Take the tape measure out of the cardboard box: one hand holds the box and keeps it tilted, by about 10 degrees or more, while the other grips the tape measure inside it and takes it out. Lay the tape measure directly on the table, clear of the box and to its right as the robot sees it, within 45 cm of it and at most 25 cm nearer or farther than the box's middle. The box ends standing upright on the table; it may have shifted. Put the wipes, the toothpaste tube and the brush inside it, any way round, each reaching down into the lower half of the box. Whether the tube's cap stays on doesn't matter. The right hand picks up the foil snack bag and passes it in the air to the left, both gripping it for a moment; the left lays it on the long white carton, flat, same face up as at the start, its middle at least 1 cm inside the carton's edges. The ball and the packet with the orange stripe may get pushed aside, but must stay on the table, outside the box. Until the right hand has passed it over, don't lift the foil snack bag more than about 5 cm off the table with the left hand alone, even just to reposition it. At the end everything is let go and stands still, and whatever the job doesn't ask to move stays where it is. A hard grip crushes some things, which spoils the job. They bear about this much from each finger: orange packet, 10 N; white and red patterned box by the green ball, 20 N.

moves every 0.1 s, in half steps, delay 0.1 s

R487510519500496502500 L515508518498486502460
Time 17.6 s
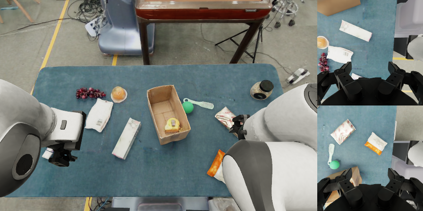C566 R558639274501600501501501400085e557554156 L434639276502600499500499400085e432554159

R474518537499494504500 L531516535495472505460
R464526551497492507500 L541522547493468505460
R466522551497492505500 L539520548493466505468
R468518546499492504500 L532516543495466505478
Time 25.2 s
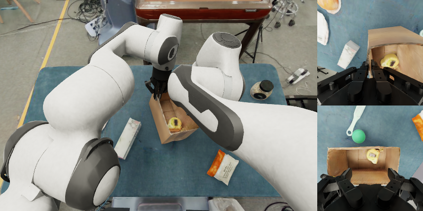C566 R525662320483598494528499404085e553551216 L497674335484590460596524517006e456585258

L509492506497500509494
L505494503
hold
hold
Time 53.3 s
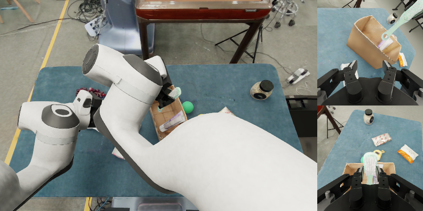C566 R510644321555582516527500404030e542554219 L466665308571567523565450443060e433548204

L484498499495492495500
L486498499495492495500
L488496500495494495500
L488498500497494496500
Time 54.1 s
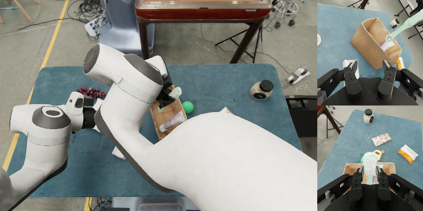C566 R510644321555582515527500404030e542554219 L461665308572565525567444452060e432548204

hold
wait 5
R500524500 L478506500493488493500
R500550500 L453512500485478486500
R500566502 L437516499483476485500
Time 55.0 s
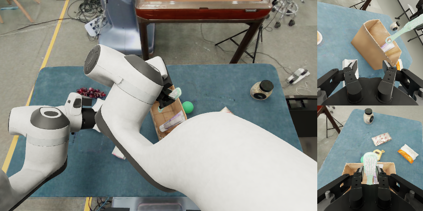C566 R510647321555582515527500404030e542554220 L459665308572563528568440458060e432548204

R501562504 L441516500481476485500
R500552502 L448514503481474485500
R500554500 L447514501483474483500
R500558500 L443516500483476483500
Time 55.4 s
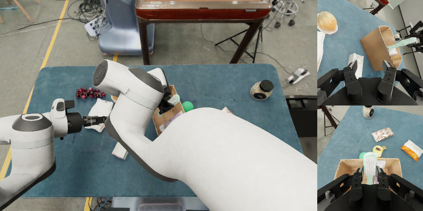C566 R510660321555582515527499404030e541557225 L446668308573559534567428480060e429548207

R500560502 L443516500483476485500
R500558502 L444516504483476485500
R500556502 L446516504483474485500
R500554502 L445516502481474485500
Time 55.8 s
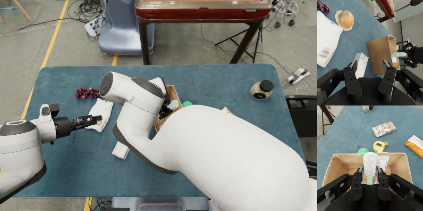C566 R510672321555582515527499404030e539560229 L434671308573555541559420502060e425549211

R500552502 L443514502481474485500
R500546502 L445514502483476483500
R500540502 L441518500483476483500
R500526502 L443518500483476485500
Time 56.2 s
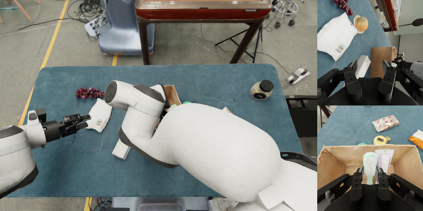C566 R511683321555582515527499404030e537563234 L422675308570553548547415524060e422551214

R500516502 L444514504483476485500
R500504502 L446514504483474485500
L445518502483476485500
R500500500500500500516 L456522502486480488500
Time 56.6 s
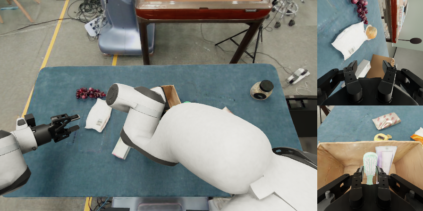C566 R511686321555582515527500404030e537565236 L410678308566551554531415543060e418552218

R500500500500500500516 L464526502488484490500
R500500500500500500516 L480536504493492493500
R500500500500500500510 L490542502
R483476495 L496536503
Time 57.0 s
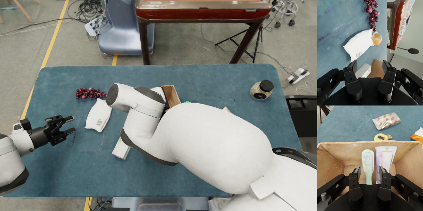C566 R511686321555582515527500404045e537564235 L404683308564551557522417551060e415555223

R466452492 L496528503
R457432485 L498520502
R474456488 L498514502
R476468492 L500512502
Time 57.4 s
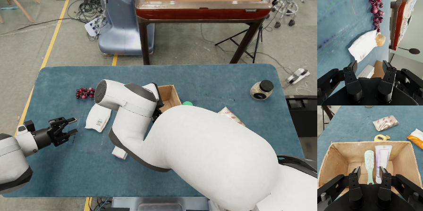C566 R504676320555582516527500404046e536562232 L404689308564551557521417551060e413557228

R468464493 L498510502
R458448491 L498512500
R452456494499504504460 L498510500
R452474503498506511460
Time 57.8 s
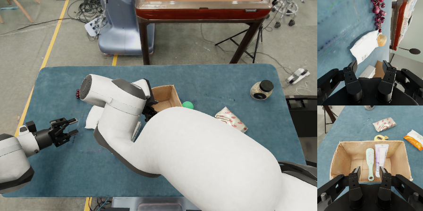C566 R497668319555582516527501404044e535562230 L404691308564551557522417551060e413558229

R448496515499508514460
R447508520499510514467
R447518522499510516477
R445518524497510517487
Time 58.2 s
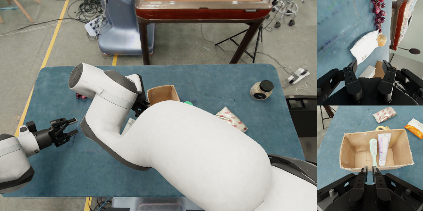C566 R486667322547588513521503402008e532565233 L404691308564551557521417551060e413559229

R447516522499510516500
R447518522499510516500
R449522519499510518500
R449524521499510518500
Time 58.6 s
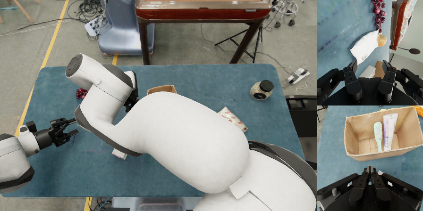C566 R475671327536593509513505401001e530570239 L404691308564551557521417551060e412559230

R449524523499510516499
R449524521499510516499
R449524523499510516499
R449522523499510518499
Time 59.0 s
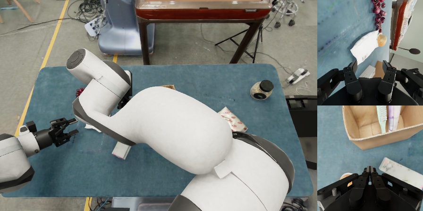C566 R465676331525597507505506400001e527576244 L404691308564551557521417551060e412559230

R449524521499510516499
R449526521499508516499
R449524521499508516499
R447522524499510518499
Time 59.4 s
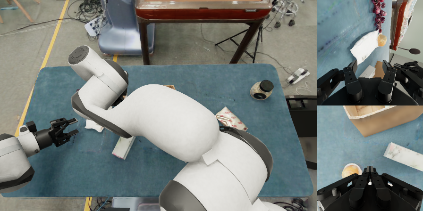C566 R454681336513599506497506400001e525583249 L404691308564551557521417551060e412559230

R449522523499510518499
R447524524499510518499
R449524521499510516499
R449524523499510516499
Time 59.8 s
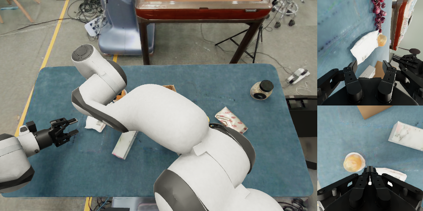C566 R444686341501600505489505401001e522591253 L404691308564551557521417551060e412559230

R447522524499510516499
R447522524499510518499
R453526521499508516499
R462526515499508516499
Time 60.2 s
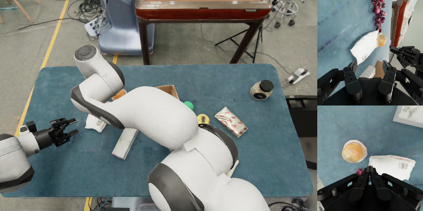C566 R433691346489599506481503402001e519601256 L404691308564551557521417551060e412559230

R475520509500506510499
R481516506499504508499
R484514503499504508499
R485518505499504508499
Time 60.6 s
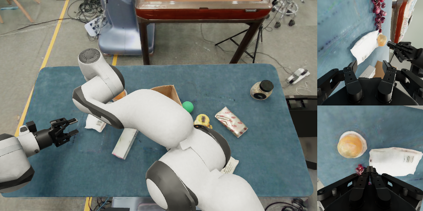C566 R428696347482598506477502403001e518606257 L404691308564551557521417551060e412559230

R491518504499504506499
R490512502499504506499
R490506502
R494508499499502504499
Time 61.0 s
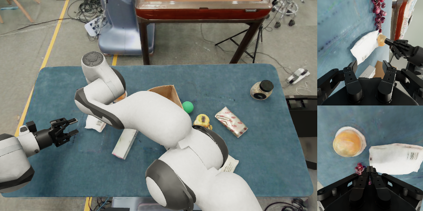C566 R426699348478597507474501403001e517609257 L404691308564551557521417551060e412559230

R494512499499502504499
R492512501499502506499
R496508501
hold
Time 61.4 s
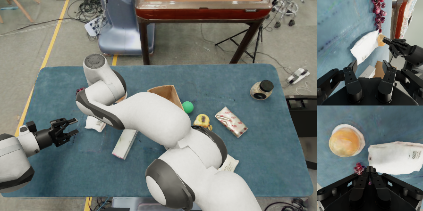C566 R425701348476597507473500404001e517610258 L404691308564551557521417551060e412559230

hold
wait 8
R496520499 L492500503500498500500
R490542500 L487500504500496500500
R488548502 L489500504
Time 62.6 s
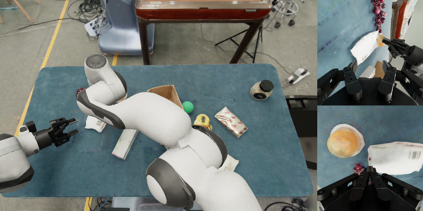C566 R425703347475597506473499404001e517612258 L403691308564551557521417551060e412559230

R491538506502498500499
R498520502 L508506509
R498520502 L515510514
R498516502 L525520524
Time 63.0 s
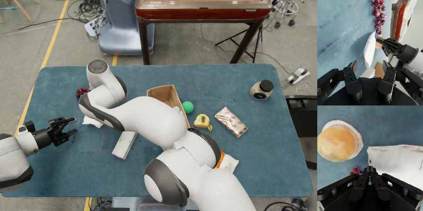C566 R424710348475597506474499403001e515617258 L403691309564551558520417551060e412559231

R498512500 L530526529
R500504500 L532530531
R500504500 L530530531
R500504500 L528526530
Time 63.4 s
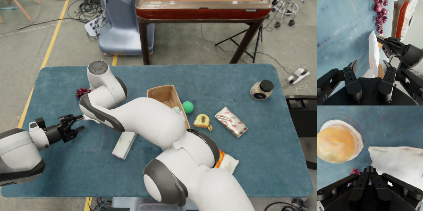C566 R423711348475597506474499403001e515619258 L409696314564551557520417552060e413562236

R500504500 L528524530
L522518520
L513514514
L501504506
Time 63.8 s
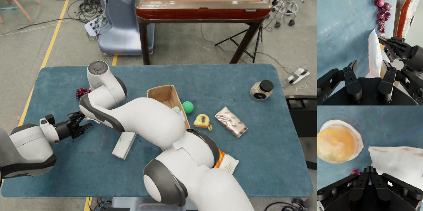C566 R423711348475597506474499403001e515619258 L415701319564551557520417552060e414565240

hold
L500500500500500500460
L500502500500500500460
L500502500500500500460
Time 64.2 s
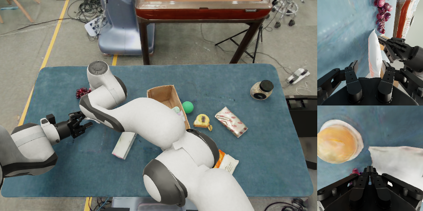C566 R423711348475597506474500403001e515619258 L415701320564551558520417551051e414565241

L500502500500500500460
L500502500500500500463
L500502498500500500472
L500498502500500500478
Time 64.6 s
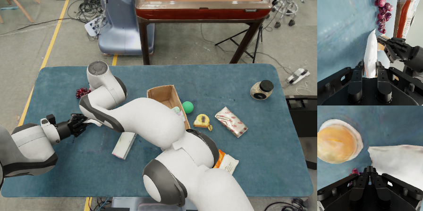C566 R423712348475597506474500403001e515619258 L415701320564551558520417551023e414566241

L500498500500500500477
L500498500500500500477
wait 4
R510472498
R520444498
R528420495
R513446494
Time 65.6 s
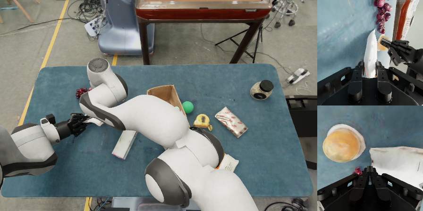C566 R426705349476597507474500404001e517613258 L415701320564551558520417551023e414565240

R530452486 L502456500496498501490
R550438485 L504408499492496501490
R578404484 L514374501482492501490
R580398480 L522382500473490499490
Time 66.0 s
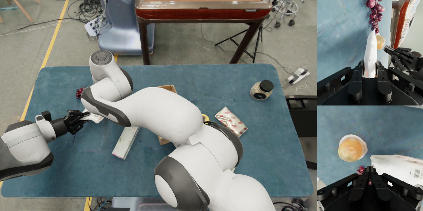C566 R435693347476597507473500404001e524599257 L415689320562554557519419556023e417559232

R571420477 L529400501465488500490
R569426477 L525398506464486500490
R554436484 L523408502470488501490
R538450485 L520426498474492501490
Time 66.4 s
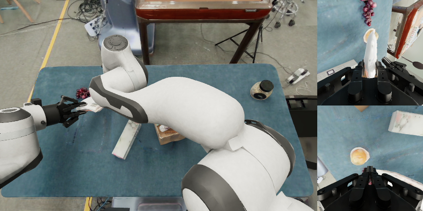C566 R450675345476597507473500404001e535581251 L421666321557566549512434574023e426550212

R522468488 L514444498476492500490
R515480491 L509460503484494501490
R511482494 L513450504486494499490
R505490493 L514452499479494498490
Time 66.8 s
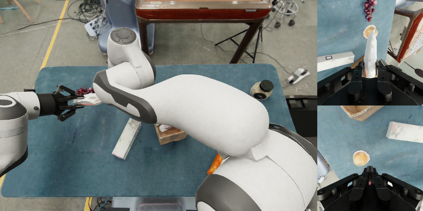C566 R456669343476597507473500404001e539575248 L423654321555572542508446584022e428548202

R503492493 L515438503480494500490
R505488495 L513446504484494501490
R501490496 L508468499488496500490
R499494496 L506474501490496500490
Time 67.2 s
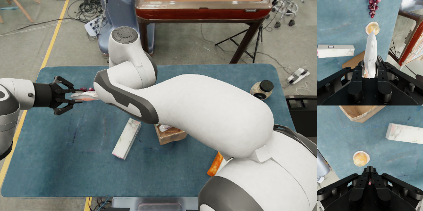C566 R457668343476597506473500404001e540574247 L426644322553577535503457590022e430547198

R497496496 L506472501492498499490
R497496496 L506478499492498499490
R500496498 L504484499494498499490
L502486502496498499490
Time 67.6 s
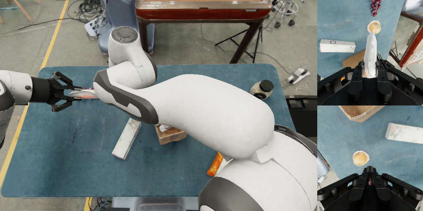C566 R456668343475597506474500404001e540573247 L427639322552579532501462593022e430547197

L504484499496498499490
L504484499494500501490
L504486499
L502492502
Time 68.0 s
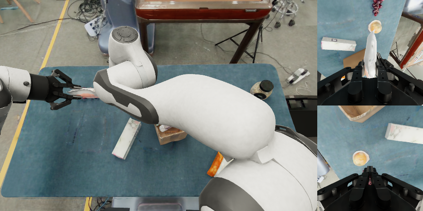C566 R456668342475597506474499403001e540573247 L428637322552580530500465594022e430547196

hold
hold
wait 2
R524500496500488502540
R547500490498476502540
